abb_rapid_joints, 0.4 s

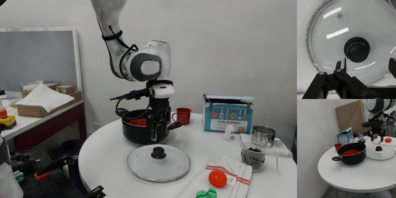R joints 10 25 -12 -133 9 156 71, 520 -28 112, 0 0 -100, 98 18 0, 71. Camera 13 -484 440, 68 69 -26, 71 -70 0
MoveAbsJ [10.4,25.0,-12.4,-132.6,8.9,156.2,71.0], vmax, fine, tool0;
g_MoveTo 71.2;

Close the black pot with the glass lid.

MoveAbsJ [7.7,29.5,-10.0,-133.0,11.5,161.2,68.0], vmax, fine, tool0;
g_MoveTo 71.6;
